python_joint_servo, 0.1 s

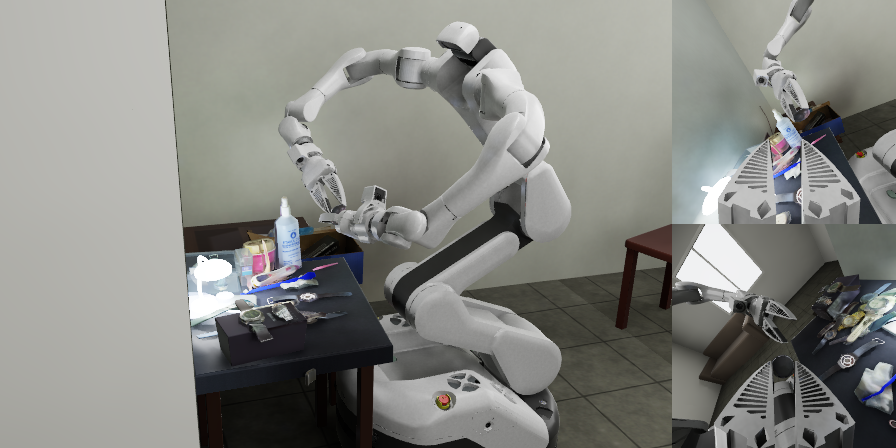R joints 46 -87 -122 -118 84 -32 49, 337 -79 241, -9 88 -46, 68 -28 -68, 36. L joints -40 75 137 -108 -25 -43 -12, 382 19 235, 14 -95 -28, -89 0 -46, 52. Camera 973 1691 877, -32 -88 -34, -94 34 0
right.servo_j([0.799, -1.513, -2.123, -2.052, 1.464, -0.556, 0.852])
right.gripper.move(0.036)
left.servo_j([-0.693, 1.308, 2.398, -1.880, -0.441, -0.759, -0.217])
left.gripper.move(0.052)

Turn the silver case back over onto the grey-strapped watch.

right.servo_j([0.701, -1.458, -2.155, -1.967, 1.548, -0.384, 0.934])
right.gripper.move(0.033)
left.servo_j([-0.605, 1.220, 2.392, -1.713, -0.375, -1.000, -0.099])
left.gripper.move(0.054)
